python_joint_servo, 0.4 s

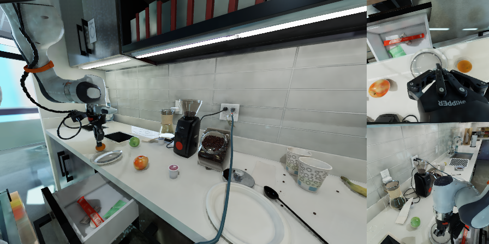R joints 49 8 -14 -144 8 151 42, 375 269 87, -3 2 -100, 24 97 1, 0. Camera 91 -410 355, 85 48 -21, 50 -86 4
arm.servo_j([0.858, 0.132, -0.238, -2.517, 0.136, 2.630, 0.734])
arm.gripper.move(0.000)

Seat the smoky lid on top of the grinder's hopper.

arm.servo_j([0.897, 0.202, -0.252, -2.451, 0.110, 2.647, 0.942])
